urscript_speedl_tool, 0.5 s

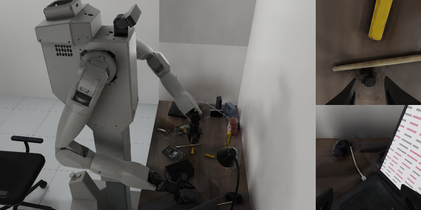R 175 1219 982, 93 35 -10, -11 0 -99, 89. L 233 1312 1493, 0 100 1, -100 0 0, 36. Base. Camera 1334, 0 56 83, 100 0 0

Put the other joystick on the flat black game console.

speedl(in_tool([0.000, 0.000, 0.000, 0.00, 0.00, 0.00]), a=5) # right
rq_move(3) # right
speedl(in_tool([0.004, 0.002, 0.004, 0.00, 0.02, 0.02]), a=5) # left
rq_move(172) # left
set_base([0.000, 0.000, 0.000])
